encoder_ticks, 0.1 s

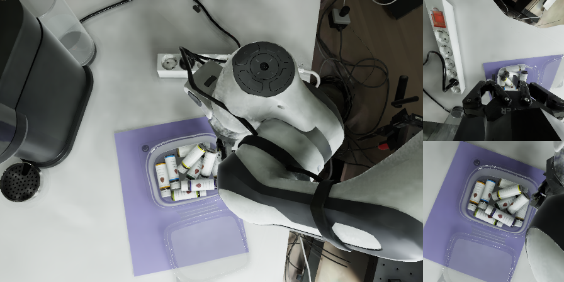R joints 2 23 -11 -127 19 154 -46, 567 -94 104, 11 4 -99, -35 94 0, 56. Camera 537 54 798, 6 -19 -98, -95 -31 0
2071,2309,1922,603,2265,3799,1524,56

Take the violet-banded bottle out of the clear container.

2139,2299,1895,617,2197,3749,1635,56
